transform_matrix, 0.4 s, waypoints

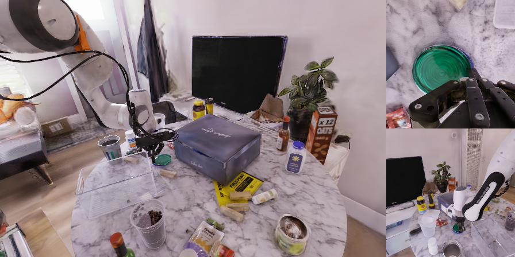R 573 219 21, 0 -1 -100, -87 50 -1, 3. Camera 151 -423 575, 66 58 -47, 63 -77 -7
matrix: -0.499 -0.867 0.003 0.573 -0.867 0.499 -0.005 0.219 0.003 -0.005 -1.000 0.021; gripper: 0.003

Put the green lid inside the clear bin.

matrix: -0.501 -0.866 -0.002 0.537 -0.866 0.501 -0.006 0.213 0.006 -0.001 -1.000 0.183; gripper: 0.000
